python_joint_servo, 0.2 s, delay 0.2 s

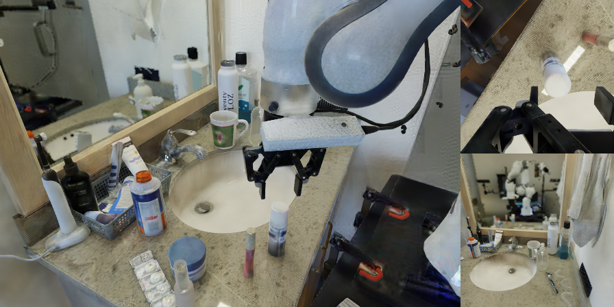R joints -3 -21 37 -163 20 144 57, 309 176 159, 0 0 -100, 69 72 0, 63. Camera 97 570 502, 55 -66 -51, -77 -64 -1
arm.servo_j([-0.052, -0.362, 0.641, -2.842, 0.356, 2.514, 0.999])
arm.gripper.move(0.063)

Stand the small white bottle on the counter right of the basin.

arm.servo_j([-0.125, -0.225, 0.708, -2.866, 0.303, 2.672, 1.032])
